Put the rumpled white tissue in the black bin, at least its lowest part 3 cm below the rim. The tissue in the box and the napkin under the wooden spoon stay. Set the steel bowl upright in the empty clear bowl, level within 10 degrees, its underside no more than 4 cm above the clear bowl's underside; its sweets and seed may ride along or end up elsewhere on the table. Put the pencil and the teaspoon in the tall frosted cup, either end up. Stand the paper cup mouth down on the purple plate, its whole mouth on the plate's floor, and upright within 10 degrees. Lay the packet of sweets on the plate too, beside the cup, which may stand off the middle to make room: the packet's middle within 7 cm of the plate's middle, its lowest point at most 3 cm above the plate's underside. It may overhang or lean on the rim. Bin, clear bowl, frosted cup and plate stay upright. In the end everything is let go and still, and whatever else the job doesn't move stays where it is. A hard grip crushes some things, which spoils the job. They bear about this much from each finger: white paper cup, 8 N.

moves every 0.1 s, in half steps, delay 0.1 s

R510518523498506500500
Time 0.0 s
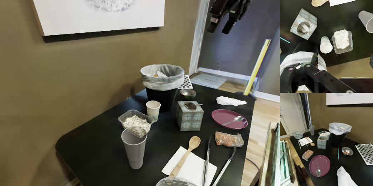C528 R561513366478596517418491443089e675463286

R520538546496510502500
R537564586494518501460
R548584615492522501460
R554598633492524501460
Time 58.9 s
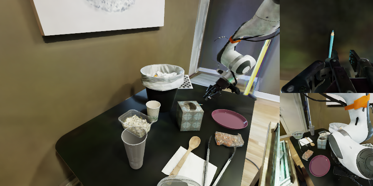C528 R612628455439579502492497400026e641480385

R477568532506500501500
R479562530506500501500
R481554530508500499500
R483550529508500499500
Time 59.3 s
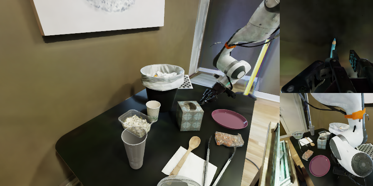C528 R609634456439579502493497400026e640485389

R490540525508500499500
R494532524506500499500
R498526524506502499500
R498522522506502499500
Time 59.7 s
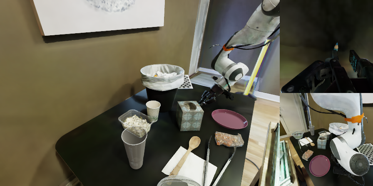C528 R607637457439579502493497400026e640487390

R498522522506502499500
R498522520506500499500
R499520516504500498474
R497516512504500500474
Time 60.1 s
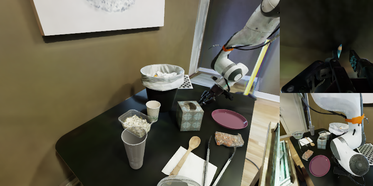C528 R607638458439579504493499400024e640488391

R499510506502500500478
R500510498500500500489
R502508496500500498495
R502508496498500498495
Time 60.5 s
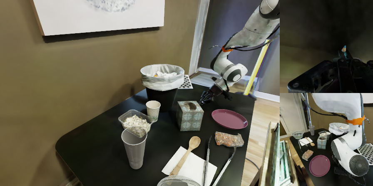C528 R607638460438579505492501400006e640489391

R502508496498498498495
R502508496
R502508496
R503508494
R503508494
R503508494
R503508494
R503508494
R503508494
R503508494
R503508494
R503508494
R503508494
R503508494
R503508494
R503508494
R503508494
R503508494
R509486495
R517464493
R524422484495502493495
R532378475489504491495
R517340439480508482495
R497316403472510477495
R470314367466512475495
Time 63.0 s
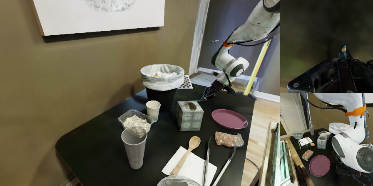C528 R611626459445584502490496401006e637479384

R456322341464514473495
R449336329464516471495
R450348323466518471495
R448358323469520469495
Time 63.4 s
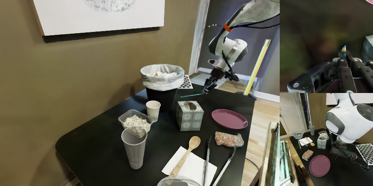C528 R601604443459591491483483403006e632462365

R445366324469522469495
R441374328471522469495
R436380334473522467495
R432390341475524466495
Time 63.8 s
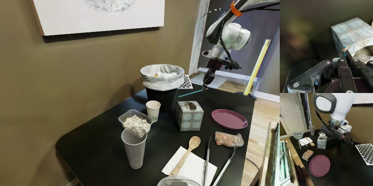C528 R590589425470594482473474407006e633453347

R427396347475524464495
R423406353477524462495
R422414361477524462495
R417420372479524460495
